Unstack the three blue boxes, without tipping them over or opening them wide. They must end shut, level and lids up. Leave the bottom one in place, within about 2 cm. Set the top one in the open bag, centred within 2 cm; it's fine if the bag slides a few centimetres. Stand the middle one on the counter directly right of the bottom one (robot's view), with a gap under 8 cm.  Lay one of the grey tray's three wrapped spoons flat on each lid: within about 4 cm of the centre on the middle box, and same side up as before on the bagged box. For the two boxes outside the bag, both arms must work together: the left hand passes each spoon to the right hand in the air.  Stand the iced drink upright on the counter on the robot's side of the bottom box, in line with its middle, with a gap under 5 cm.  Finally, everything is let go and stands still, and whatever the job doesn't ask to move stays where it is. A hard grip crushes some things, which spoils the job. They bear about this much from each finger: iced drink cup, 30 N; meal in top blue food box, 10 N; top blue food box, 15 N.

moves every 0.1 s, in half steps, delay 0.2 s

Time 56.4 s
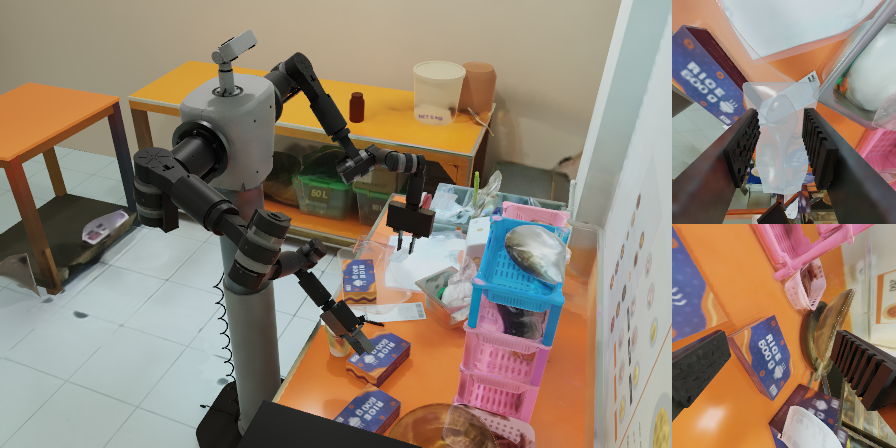C534 R517793539564560453519428434080e451699507 L550791641489598481588500452033e525753727

R576472625559546470500e540570562
R567472624562548473500e538570567
R560474623566552476500e535570572
R551474620570558481500e532572580
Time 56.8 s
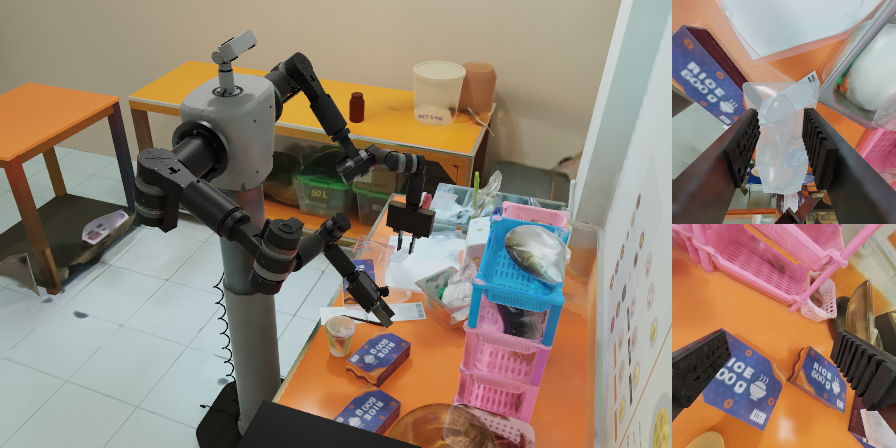C534 R534787562564563457478461411080e459711519 L550791641489598481588500452033e525753727

R541476617572562486500e527572584
R531480608571564491500e520568584
R521484603571566497500e517564586
R511488594570566504500e512560585
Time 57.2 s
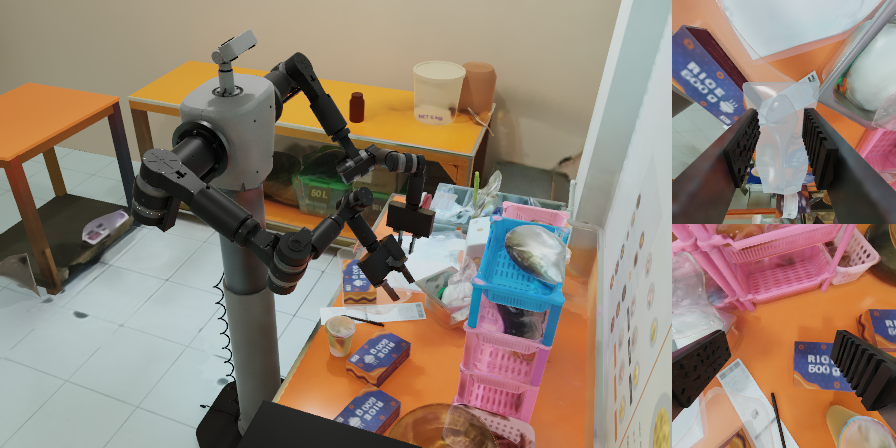C534 R544781586556575465436512424080e465726535 L550791641489598481588500452033e525753727

R504492586565566510500e508556585
R496498580561564516500e504550581
R492500576558560519500e500544577
R488502566553554521500e497538567
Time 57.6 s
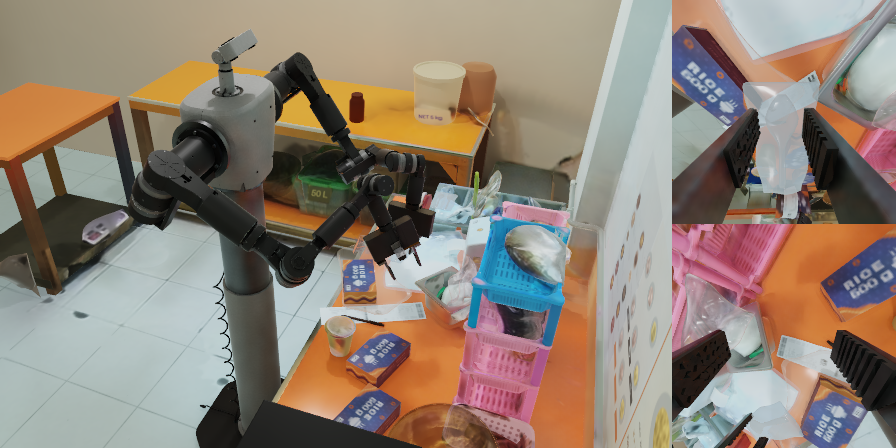C534 R547779603539590482409535478080e467737551 L550791641489598481588500452033e525753727

R483504559547550523500e495532562
R483504553539544524500e495526555
R484504544534536522500e496520548
R486504537527528520500e495516538
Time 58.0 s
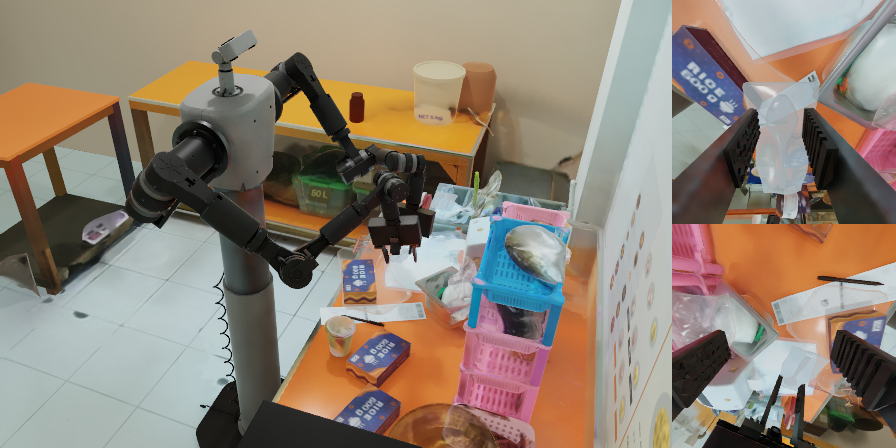C534 R544779616522598505406519528080e467745565 L550791641489598481588500452033e525753727

R490504525518520515500e497510527
R493500515512510508500e497506516
R496500506505504502500e498504507
hold
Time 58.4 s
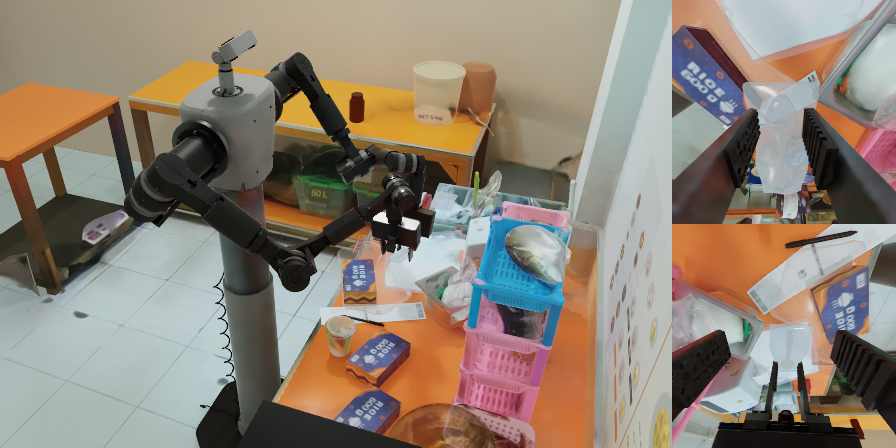C534 R541780622512598518412502547080e466747572 L550791641489598481588500452033e525753727

hold
hold
hold
R503510508500500500482
R503520514500500500482
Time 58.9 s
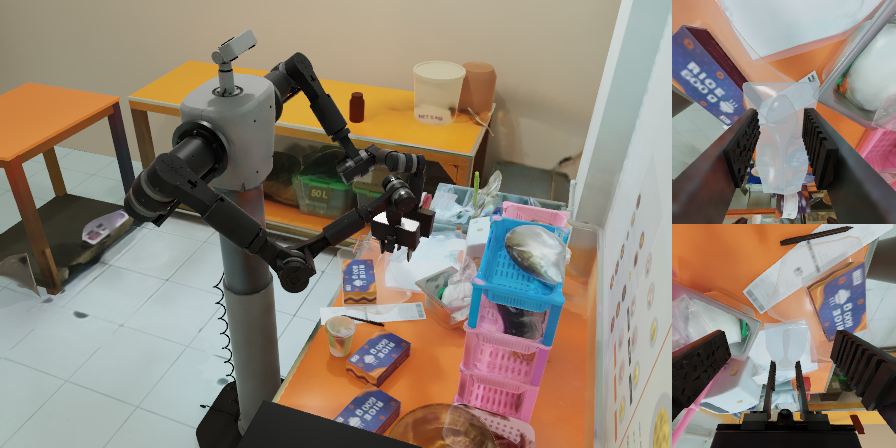C534 R541780623511597520412500548080e466748573 L550791641489598481588500452033e525753727

R502518512501500502494
R502518510501500502488 Le516488515
R502522512500500500488 Le521486518
R501518508500500500495e501496491 L506500504
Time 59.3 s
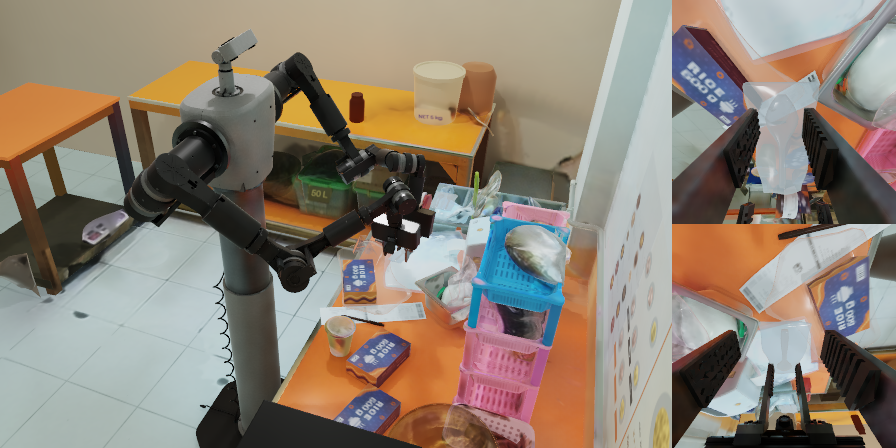C534 R542783625511597520412500548060e465749574 L550791641489597481588500452033e525753727

R500520506e501496487
R504524500
R503520501
R501510502498500501476 Le516488513
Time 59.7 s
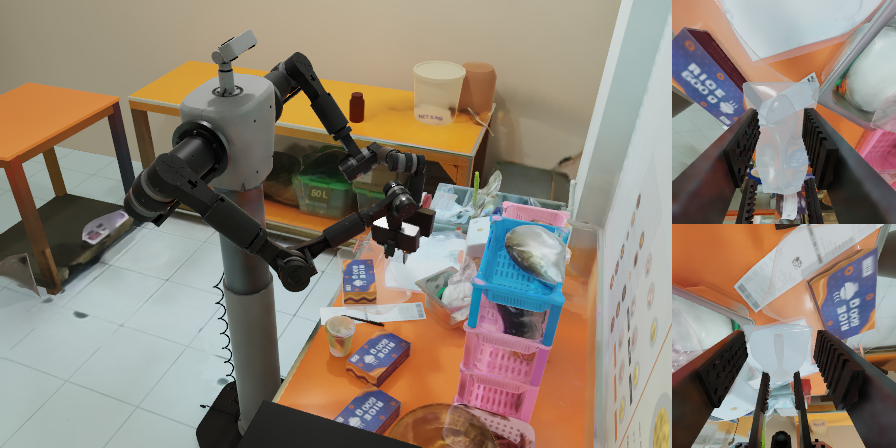C534 R542787627511597520412500548052e465749573 L550791641490598481588500452033e527751729

R498502501498500501476 Le513490512
R498500501500500500490 L504500505
R500500500500498500495
R500500500500498500495
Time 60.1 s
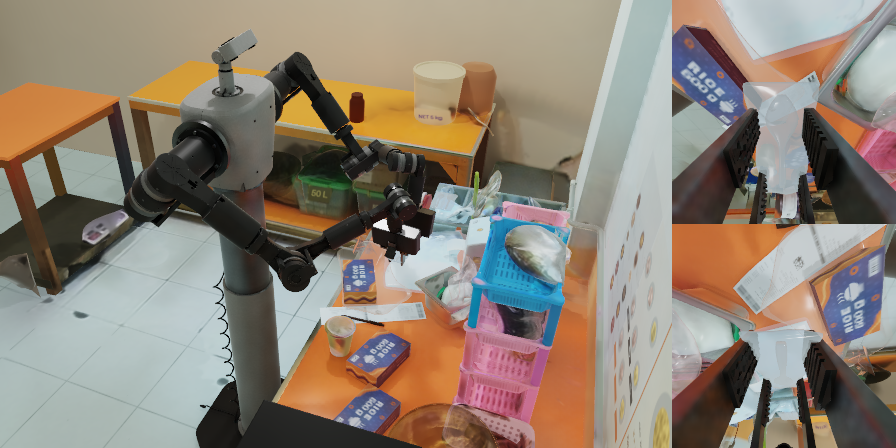C534 R542789627511597520413500549033e465749573 L550791641489598481588500453033e528750730

R500500500500500500495
R500500500500500500505 L500500500500500500515
L500500500500500500515
L500500500500500500506
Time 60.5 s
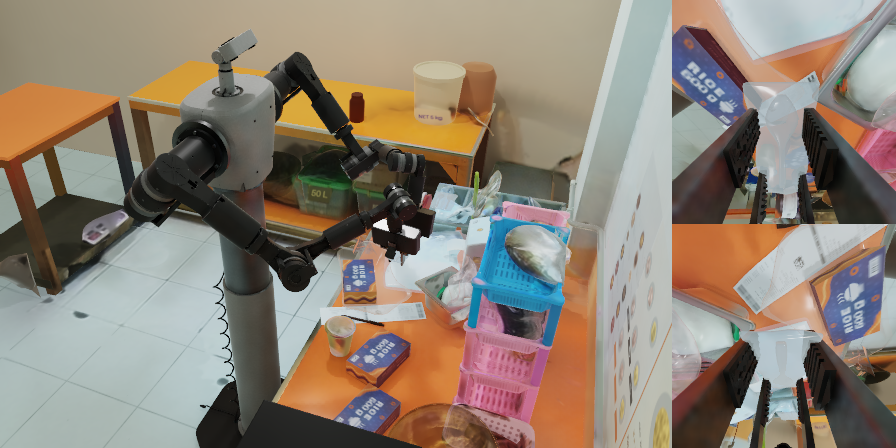C534 R542789627511597519412500548033e465749573 L550791641489598481588500453037e529750730

hold
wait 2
R498494494 L501488502
R496490489 L501476504
R498490488 L503470503
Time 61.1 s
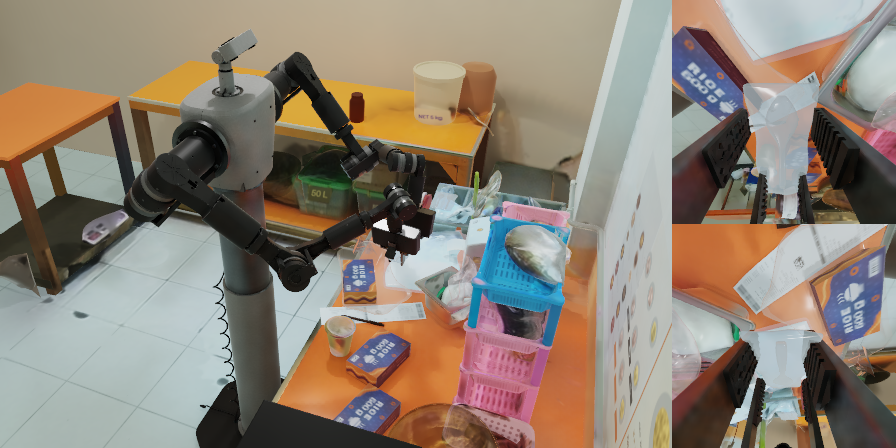C534 R542789627511598519412500548033e465749573 L550791641489598481588500452047e529750730

R498490488 L503472503
R498492490e502494478 L501478504
R489464466e504488458 L510452526e523480521
R479434437 L519426551e534470534
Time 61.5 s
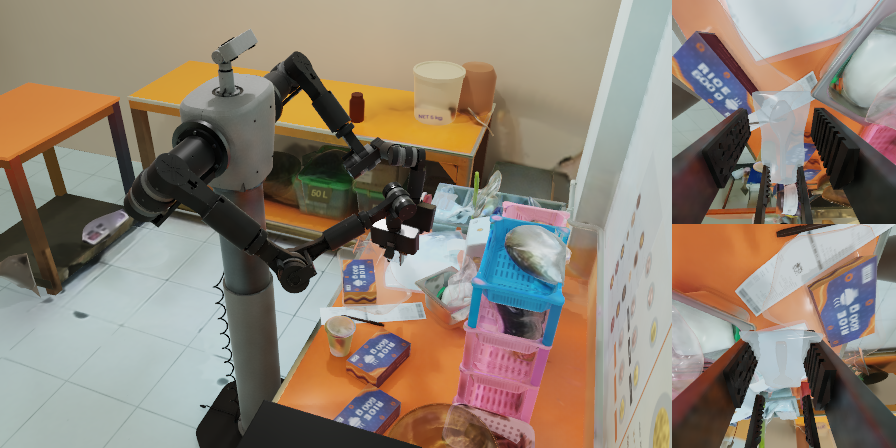C534 R541787625510598520412499548033e465749571 L550786642489598481588500452047e531747730

R490456457 L521450533
R503488484 L510484509
hold
hold
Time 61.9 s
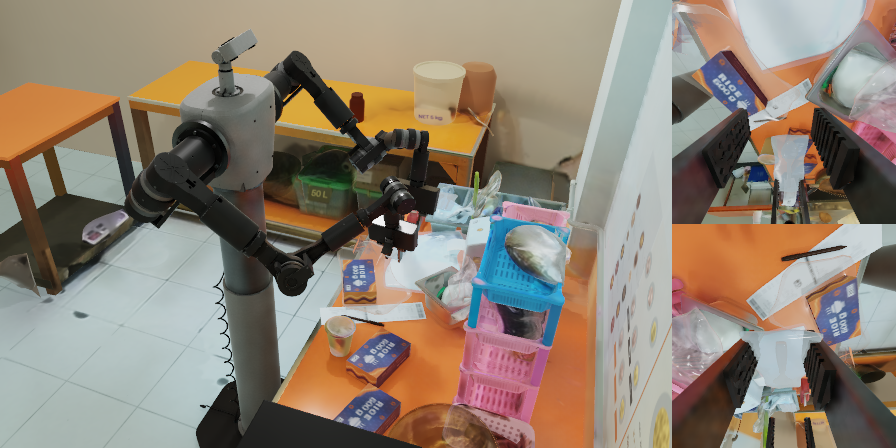C534 R539778617510598519412500548033e465747563 L553775649490598481588500452047e535743734

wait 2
R499518479504502500500e485520488
R494562421513508500500e451562459
R480616347516516498500e403602427
R452656283515522499500e362622410
R423662258506524498500e342612411
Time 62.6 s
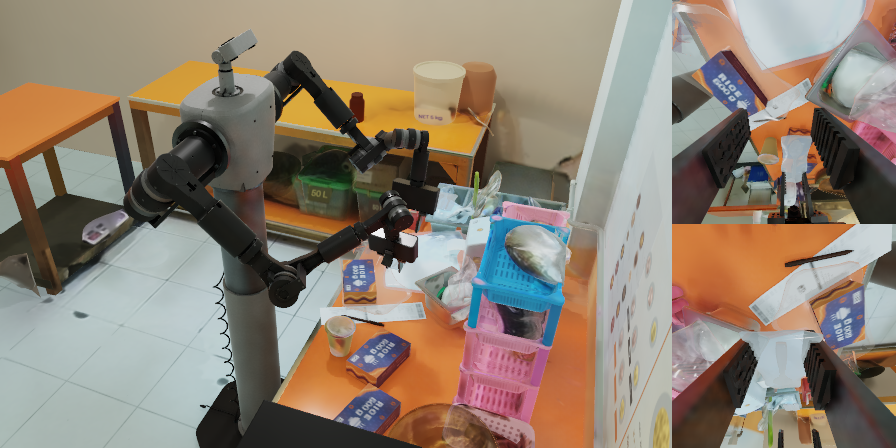C534 R538786607513596525413498550033e458754559 L553775649490598481588500452047e535743734

R406642274495522498500e348586424
R424590351492514501500e397548453
R461540435497506503500e456518480
R490510484
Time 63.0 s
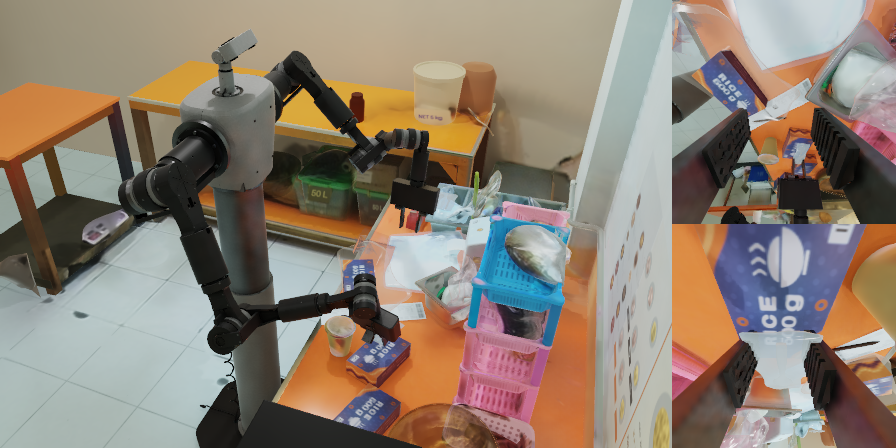C534 R524815562519595525421500562033e432774543 L553775649490598481588500452047e535743734

hold
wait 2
R500508500
R500516500
R500518500
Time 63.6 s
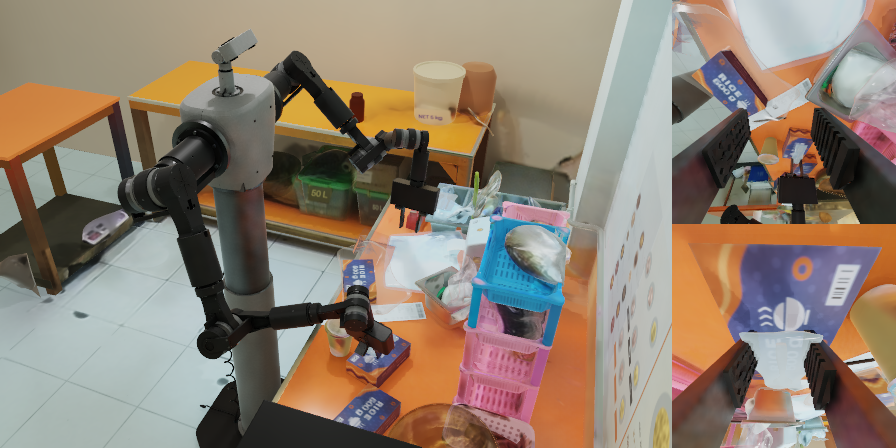C534 R522818558519595524422500562033e427776541 L553775649490598481588500452047e535743734

R500520500
R498512501500500500515
R498504501500500500515
R500500500500500500506
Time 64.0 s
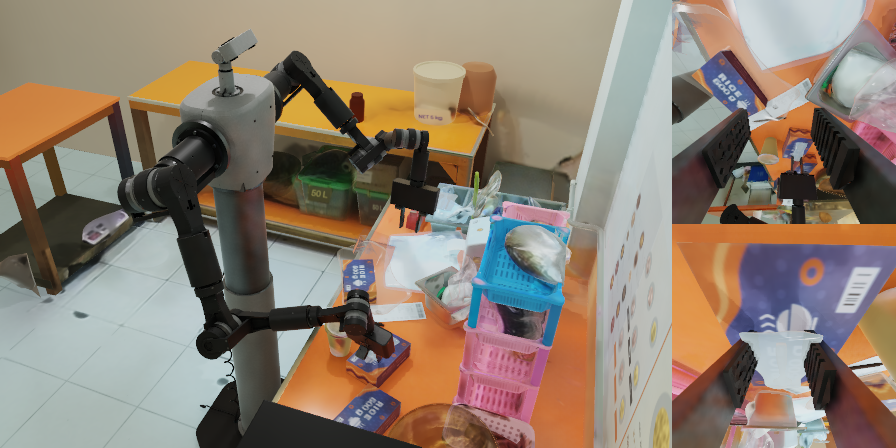C534 R522821557519595524422500563038e426776541 L553775649490598481588500452047e535743734

hold
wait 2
R499472498
R497446497
R500416496
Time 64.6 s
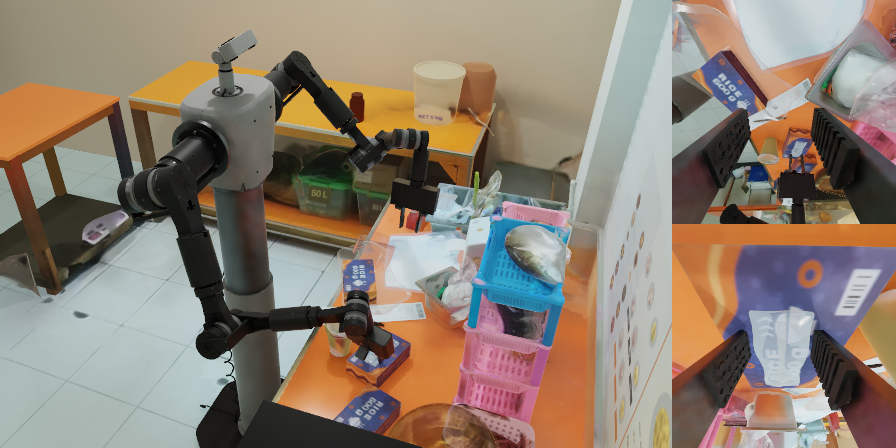C534 R521820558519595524422499562048e426776541 L553775649490598481588500452047e535743734

R503398497
R508388497
R506388498
R506434498
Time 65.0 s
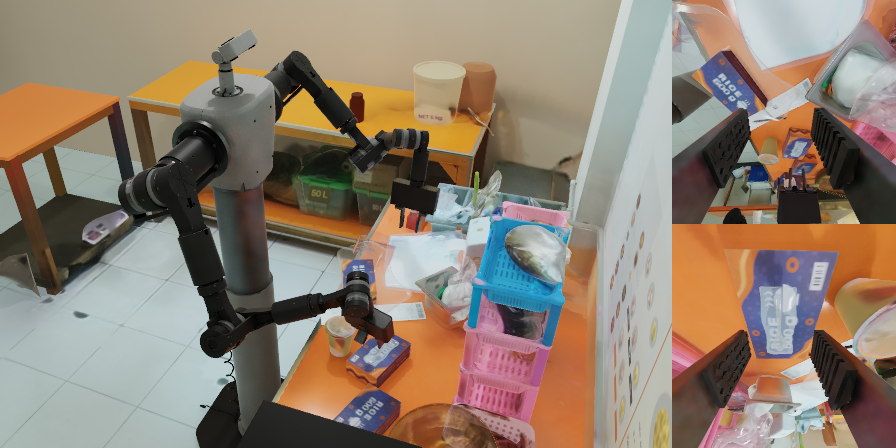C534 R521803558518595524422499562048e431772539 L553775649490598481588500452047e535743734

R506480498
hold
hold
L518508521e502508516
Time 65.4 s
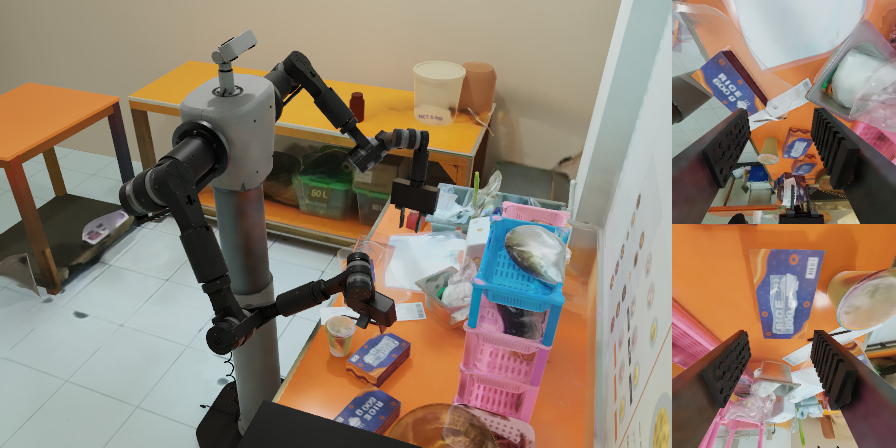C534 R522791557519595524422500562048e436768537 L553775649490598481588500452047e535745737

L565532578502496499500e503524554
L616560660508488497500e502542604
L647578738511484496500e496552646
L645576790515484494500e487546667
L582546687511488496500e490526606
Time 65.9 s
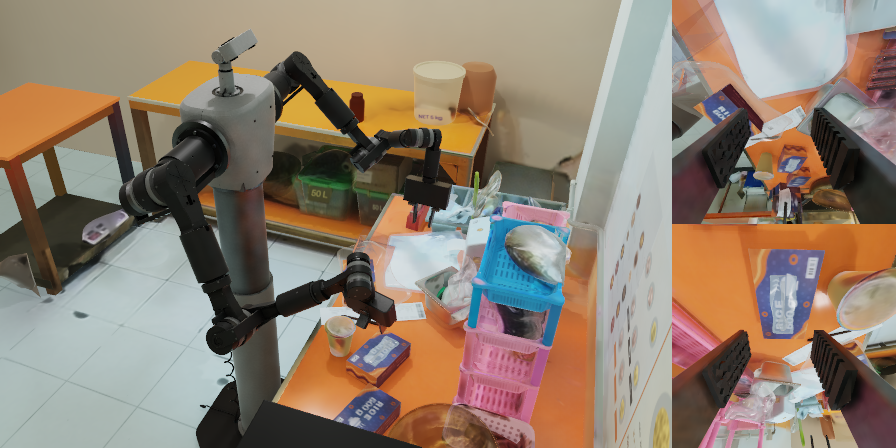C534 R522791557519595524422500562048e436768537 L570783671492598483589499455047e535749748

L561534689513488495500e483518600
L572530755519490493500e474516627
L557522760521488494500e472508626
L529506664513492495500e480502580
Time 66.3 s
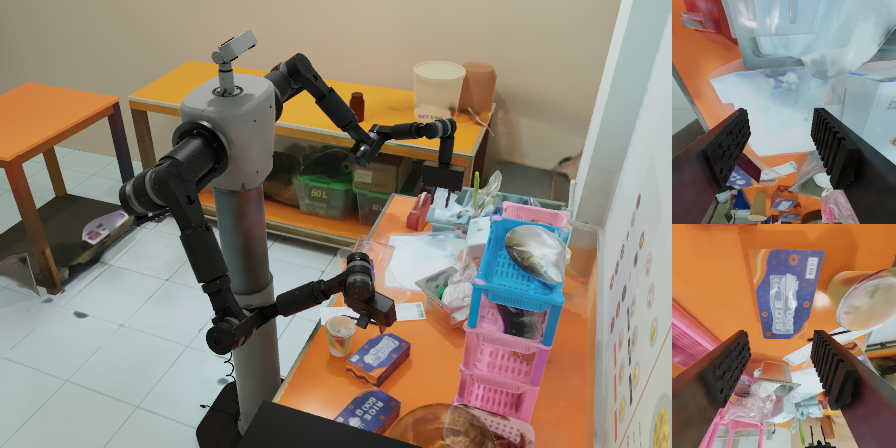C534 R522791557519595524422500562048e436768537 L590793718498600492592499462047e532755773

L509502565506496498500e491500533
L502502516
hold
hold
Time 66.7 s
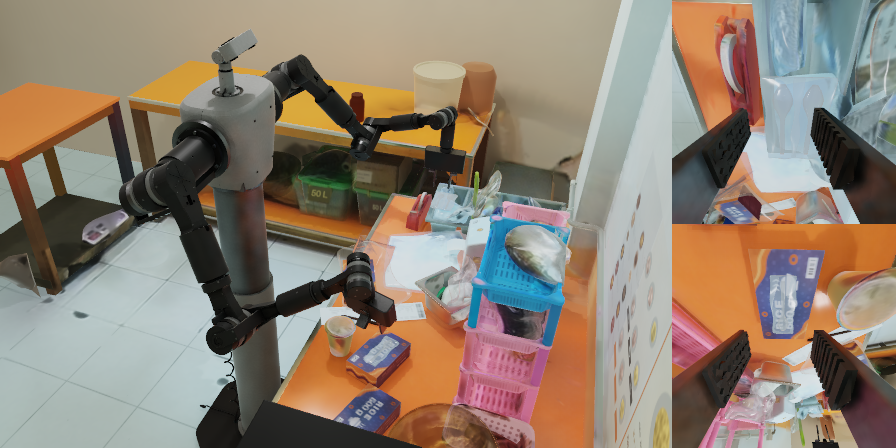C534 R522791557519595524422500562048e436768537 L596794748500600501594500467047e529756788

hold
L501516497e496506501
L501550497e486516503
L498560501500502500500e484520502
L494534502e490512502
L496508501
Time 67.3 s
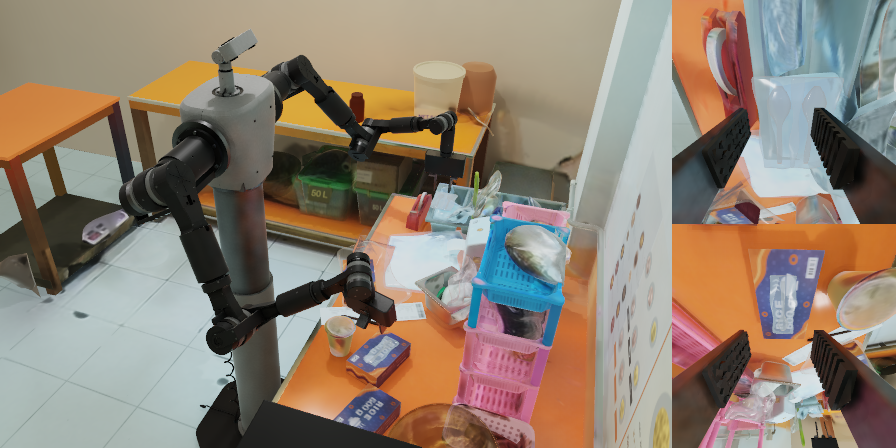C534 R522791557519595524422500562048e436768537 L596800747501600500594499466047e528757788

hold
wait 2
L502500499500502500495
L502502499500502500495
L500506500
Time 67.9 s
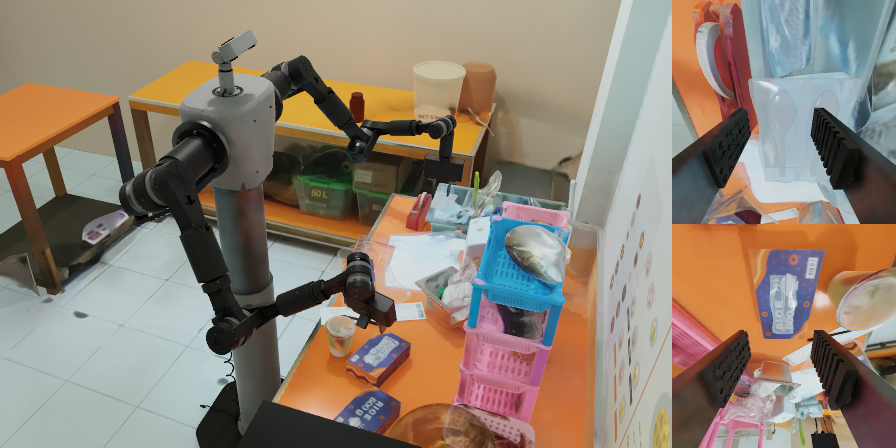C534 R522791557519595524422500562048e436768537 L596803747500600501594500465046e526759789

L500510500
L500512500
L500512500
L500512500
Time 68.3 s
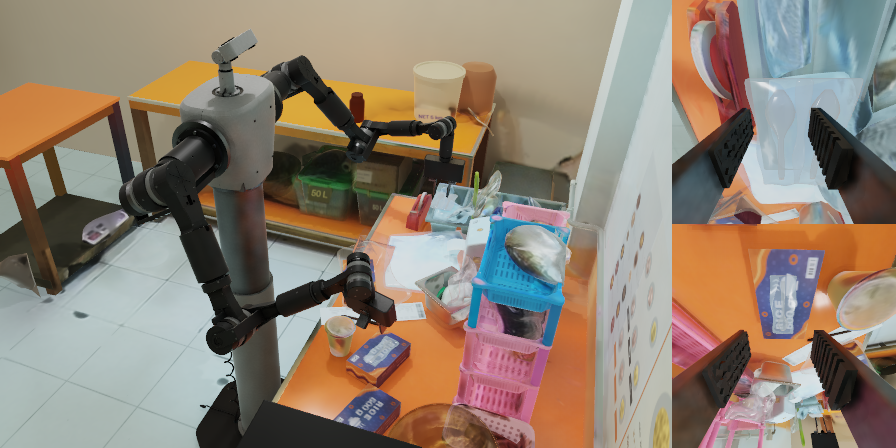C534 R522791557519595524422500562048e436768537 L596804747501600500594500465043e526759789

L500512500
L500508500501500502485
L500504500501500502485
L500502500500502500493
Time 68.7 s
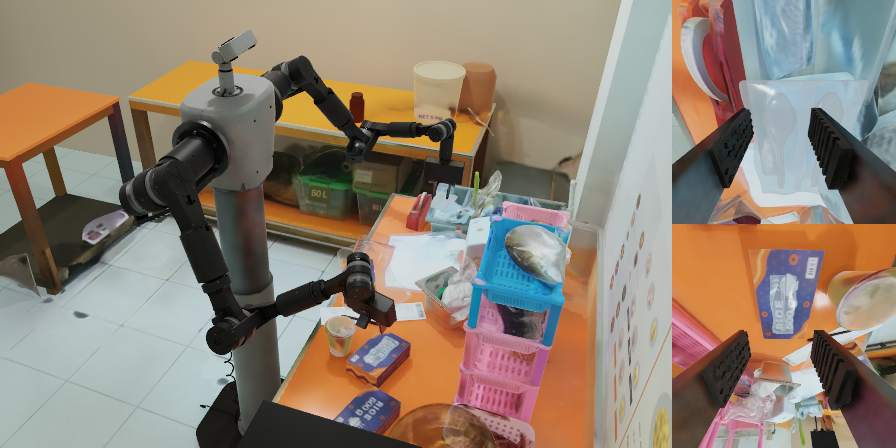C534 R522791557519595524422500562048e436768537 L597806747501600500594499465039e526759789

L500500500500502500495
L500502500500500500495
L499502498500500500495
L500494500500500500505
L500488500
L500482500
L502480499
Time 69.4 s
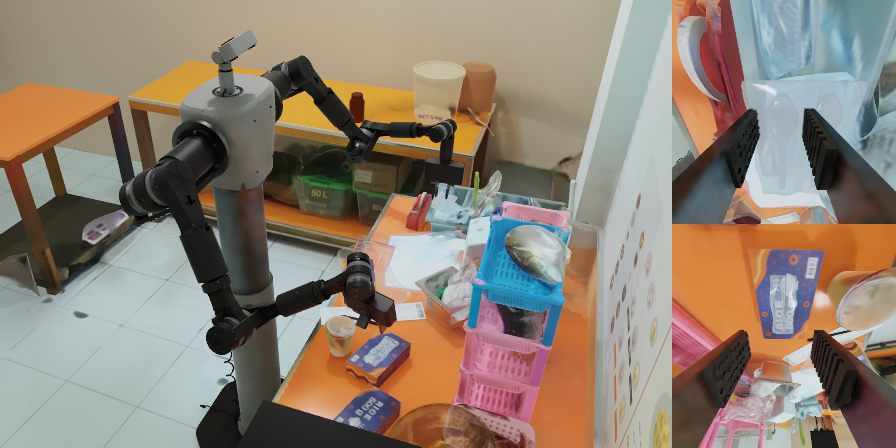C534 R522791557519595524422500562048e436768537 L596806747500600501594500465033e526759788

L502454499
L502428499
L504452499
L506484498
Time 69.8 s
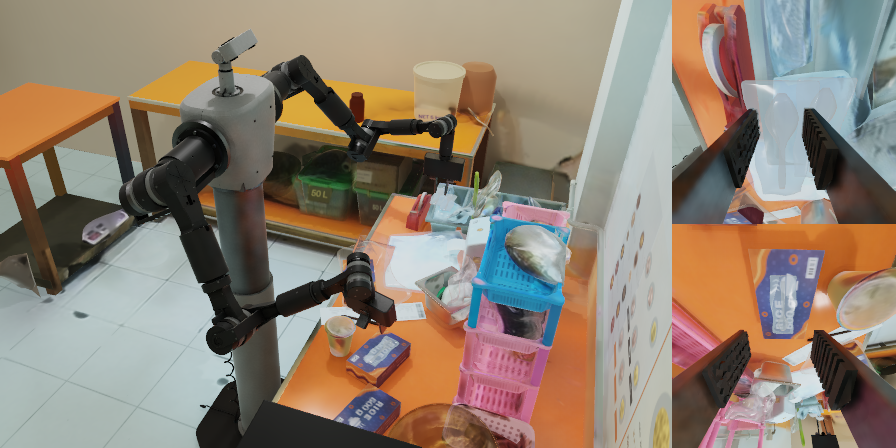C534 R522791557519595524422500562048e436768537 L595800747499600501593501464033e527758788

hold
hold
L495504470498502501500e503502486
L479518384491504503500e509508443
L448528278486506507500e513510391
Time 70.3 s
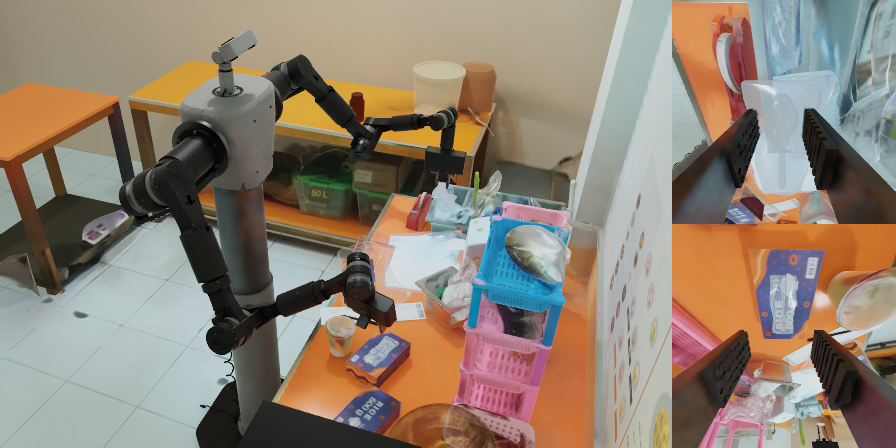C534 R522791557519595524422500562048e436768537 L595795746500600501593500464033e529756783

L414518203482510509500e514504346
L439502305488510507500e507500397
L418488300489512506500e502492389
L369474224485510506500e494480345
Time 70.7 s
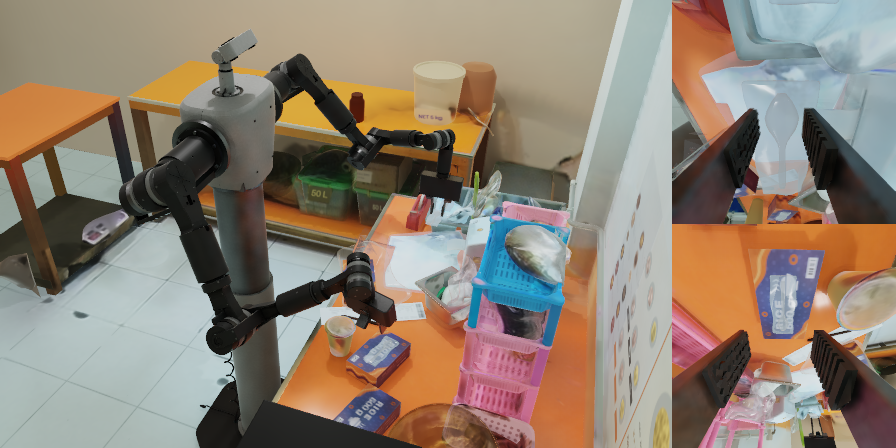C534 R522791557519595524422500562048e436768537 L585800704495599491592501461033e531757766

L404476314488512502500e493486394
L403468340492512501500e489478402
L386462329492508503500e486470392
L403462363492510501500e485474412
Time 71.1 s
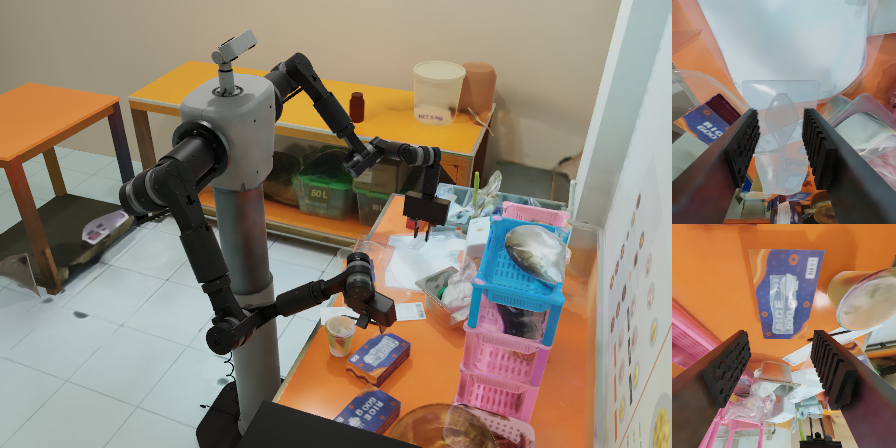C534 R522791557519595524422500562048e436768537 L564796662491598484590501456033e530754743

L461482446e493488464
L491496488
hold
hold
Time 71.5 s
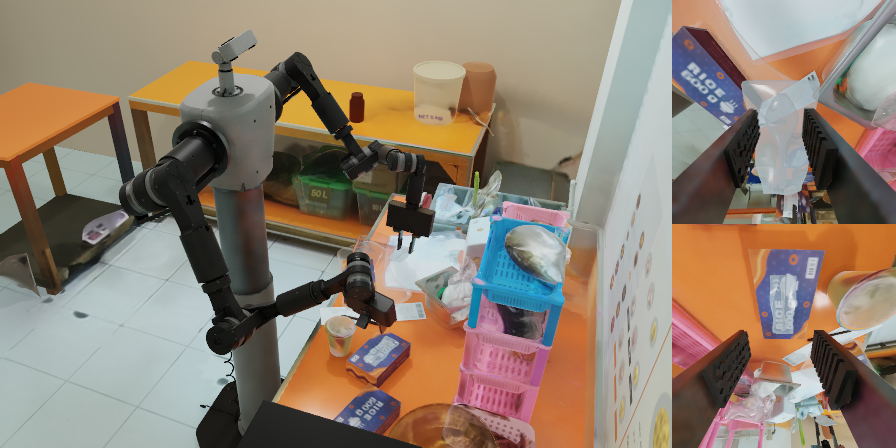C534 R522791557519595524422500562048e436768538 L550791641489597480588500452033e528751730

hold
R515498529503498501500e516496515
R549490605504494505500e558480553
R581474696504486505500e603456601
R588452757500478504500e624430633
R571438768491476503500e621410643
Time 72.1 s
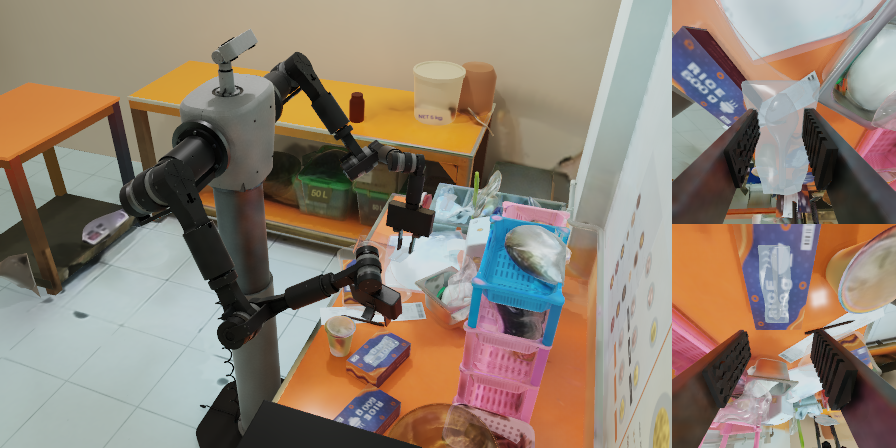C534 R528792571516595526421497561048e443765545 L550791641489597480588500452033e528751730

R546436728485478499500e595410629
R521452650488484496500e555436586
R507474566495492498500e522472537
R503494514
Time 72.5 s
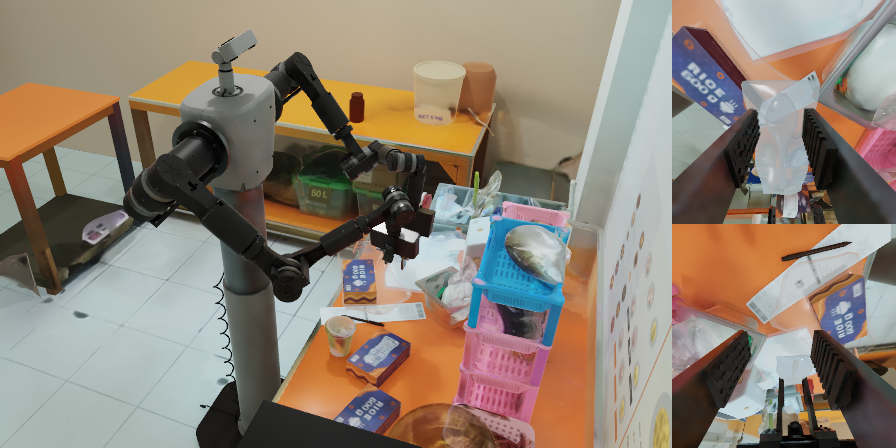C534 R540782618510597521413499549048e463751569 L550791641489597480588500452033e528751730

hold
hold
hold
R502510506
